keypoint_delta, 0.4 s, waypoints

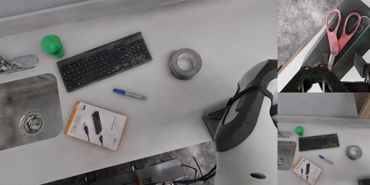R 363 626 92, 0 100 0, -85 0 53, 48. Camera 758, 0 97 26, 100 0 0

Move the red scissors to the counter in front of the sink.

R501540490496500487504501513
